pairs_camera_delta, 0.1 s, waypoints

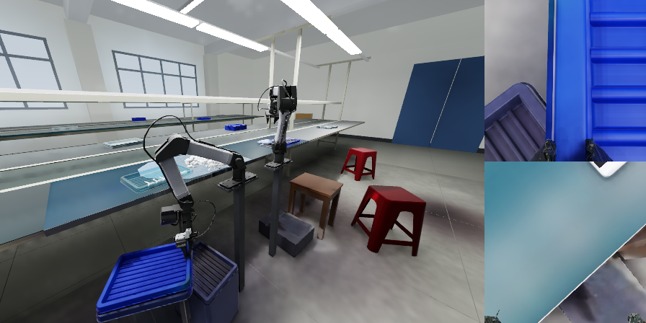R 219 -299 1278, -3 65 76, 100 -2 5, 50. L -224 398 696, 19 93 -32, -96 12 -23, 14. Camera 371, 0 -95 -32

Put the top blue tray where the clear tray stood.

R: position x=+0 y=+0 z=+0 rotation rx=+0.4 ry=+0.1 rz=-0.2 grip=+1 | L: position x=-12 y=-12 z=-12 rotation rx=-1.4 ry=-1.0 rz=+0.9 grip=-14
